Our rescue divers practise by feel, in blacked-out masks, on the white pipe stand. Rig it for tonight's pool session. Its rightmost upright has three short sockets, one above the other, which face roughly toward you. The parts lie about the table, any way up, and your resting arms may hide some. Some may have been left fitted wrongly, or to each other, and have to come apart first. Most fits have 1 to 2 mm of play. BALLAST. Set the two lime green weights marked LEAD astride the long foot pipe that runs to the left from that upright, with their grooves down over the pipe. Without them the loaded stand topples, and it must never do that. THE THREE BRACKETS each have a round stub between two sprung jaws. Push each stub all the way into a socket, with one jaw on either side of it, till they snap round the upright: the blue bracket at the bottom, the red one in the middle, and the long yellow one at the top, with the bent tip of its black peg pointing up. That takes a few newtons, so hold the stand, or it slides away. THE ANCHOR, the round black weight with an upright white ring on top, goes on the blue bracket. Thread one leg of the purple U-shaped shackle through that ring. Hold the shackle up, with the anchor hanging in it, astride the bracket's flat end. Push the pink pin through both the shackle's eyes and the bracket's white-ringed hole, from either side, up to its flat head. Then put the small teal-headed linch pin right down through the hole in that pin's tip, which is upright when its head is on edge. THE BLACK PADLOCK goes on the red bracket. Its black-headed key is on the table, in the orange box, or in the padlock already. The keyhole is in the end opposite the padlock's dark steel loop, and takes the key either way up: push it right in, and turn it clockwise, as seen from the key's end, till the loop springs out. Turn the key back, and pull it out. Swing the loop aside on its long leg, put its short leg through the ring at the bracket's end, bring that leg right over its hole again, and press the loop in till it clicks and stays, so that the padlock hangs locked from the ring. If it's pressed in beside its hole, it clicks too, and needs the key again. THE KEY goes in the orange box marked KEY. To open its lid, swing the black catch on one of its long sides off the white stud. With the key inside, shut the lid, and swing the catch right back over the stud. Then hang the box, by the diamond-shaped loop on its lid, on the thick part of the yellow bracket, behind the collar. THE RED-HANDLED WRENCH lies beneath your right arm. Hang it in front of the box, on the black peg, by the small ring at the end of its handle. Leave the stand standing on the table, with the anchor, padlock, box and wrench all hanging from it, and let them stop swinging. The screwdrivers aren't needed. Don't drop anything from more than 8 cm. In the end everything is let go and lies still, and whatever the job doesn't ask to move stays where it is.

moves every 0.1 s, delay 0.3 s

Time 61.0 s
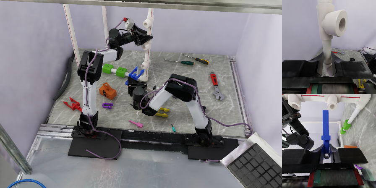C547 R486749508494501600498600499020 L517700547594471516518503402025

R503498514501499505490
R505495515501500505490
R506495515501500504490
R506496514501500504490
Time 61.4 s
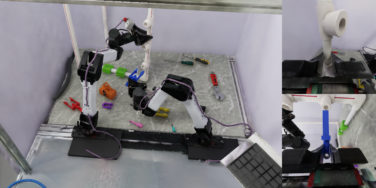C547 R486754511494501600499600499020 L517700547594471516518503402025

R505496512501499504490
R504497510501499503490
R502498507500499503490
R502498506
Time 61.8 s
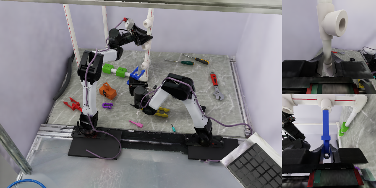C547 R487753514494501600497600499020 L517700547594471516518503402025

R502498505
R502499505
R502499505
R502499504
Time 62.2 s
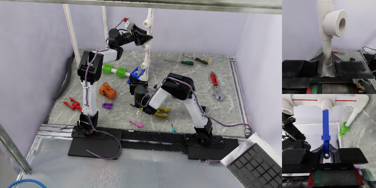C547 R487753515493500600496600499020 L517700547594471516518503402025

R501499502
hold
hold
hold
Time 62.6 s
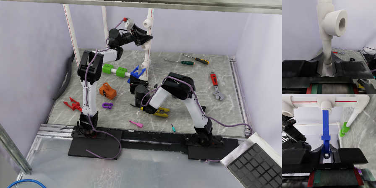C547 R488753516493500600494600499020 L517700547594471516518503402025

hold
hold
hold
hold
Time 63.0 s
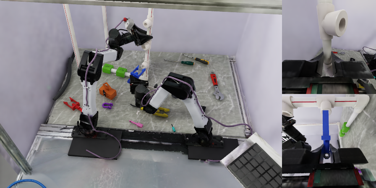C547 R488753516493501600495600499020 L517700547594471516518503402025

R504499505501501500490
R507500511
R511500517
R512500519
R512500519
R510501517
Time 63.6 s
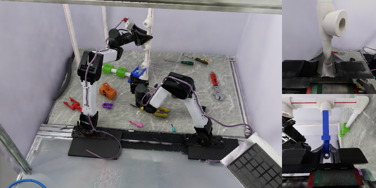C547 R489753518494501600495600499020 L517700547594471516518503402025

R514501519
R516501520
R516501517
R516501517501503500490
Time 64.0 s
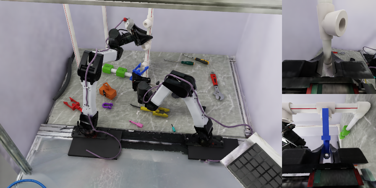C547 R491753523492501600495600499020 L517700547594471517518503402025

R512501513
R508501507
R508501508
R509502509
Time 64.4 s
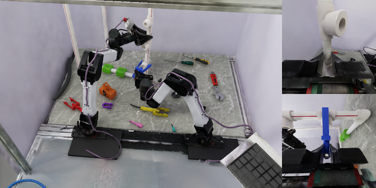C547 R494753528493501600495600499020 L517700548594471517519503402025

R510501511
R510501511
R506501507
R504501504
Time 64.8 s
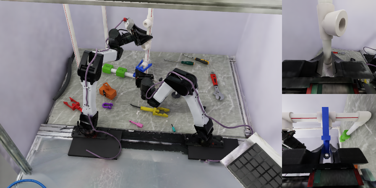C547 R496753530494501600495600499020 L517700548594471517519503402025

R504501504
R505501504
R505501504
R505501504
R504501503
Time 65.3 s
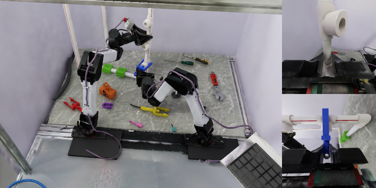C547 R496753531493501600495600499020 L517700548594471517519503402025

R504501503
R504501503
R504501503
R503501503
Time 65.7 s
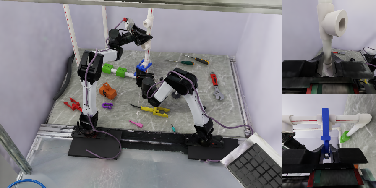C547 R496753531493500600494600500020 L517700548594471517519503402025

R503501503
R502500501
R499499497
R498499496
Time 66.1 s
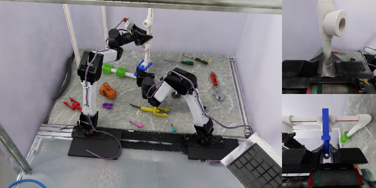C547 R497753532493500600495600500020 L517700548594471517519503402025

R498499496
R500499498
R501499500
R503499503
R504499504
R505499506 L499500499
R506499508 L498500500
R508499510
R508499511500501500490
R507499508
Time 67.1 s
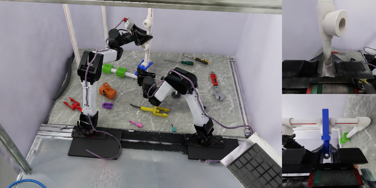C547 R498753533493500600495600500020 L517700548594471517519503402025

R505499505
R503499503
R504499503
R504499503
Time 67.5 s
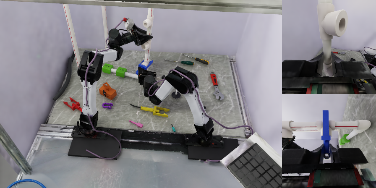C547 R499753535493500600495600500020 L517700548594471517519503402025

R503499503
R503499502
R503499502
R503499502
R503499502
R503499502
R503499502
R502499502
R502499502
R502499502
R502499502
R502499502
R502499501
R502499501
R502499501500501500514
R502499501500501500514
R502499501500501500513
R492501495
R493502495
R493502495
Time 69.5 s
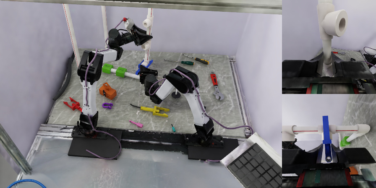C547 R502753537496499600495600500033 L517700548594471517519503402025

R494502495
R494502495
R494502496
R495502497
R497502498
R497502498
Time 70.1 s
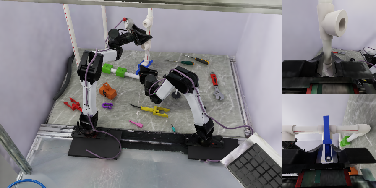C547 R502753537496499600495600500033 L517700548594471517519503402025

R497502498
R497502498
R497502498
R497502499
R497502499
R498501499
R497501499
R498501499
R498500499
R498499499
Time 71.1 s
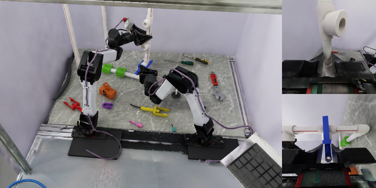C547 R501753536497500600495600500033 L517700548594471517518503402025

R498499499
R498499499
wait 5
L500500499500499500533
L500500499500499500533
L500500500500500500530
L504496498
L507495497
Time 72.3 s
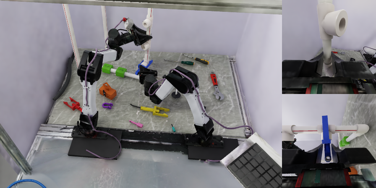C547 R501753536496500600496600500033 L516701548594471518519502402054

L506495497
L506496497
L505495498
L504495499
L503496499
L501498501
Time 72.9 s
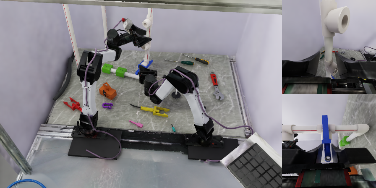C547 R501753536496500600496600500033 L515701548594472518519502402056

hold
L500501502
L500501501
L500502501
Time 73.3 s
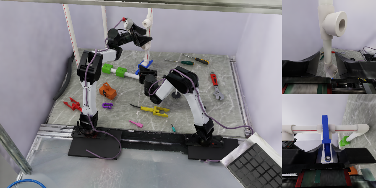C547 R501753536496500600496600500033 L516699548594471517519503402056

L500502501
L500502501
L500502501
L500502501
L500502501
R506500489500500500518 L486507499
R511501477500499500518 L472512497
R515502471500499500513 L465515493
R519494469501498497500 L455513489498497500500
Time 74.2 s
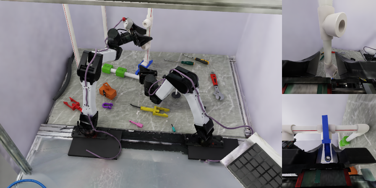C547 R501753536496500600495600500038 L516699548594471517519503402056

R521484472503498495500 L452504483499496500500
R519483479503498494500 L462496479500497500500
R516477487503497488500 L466500477498492500500
R512476494503494482500 L469512478493487501500
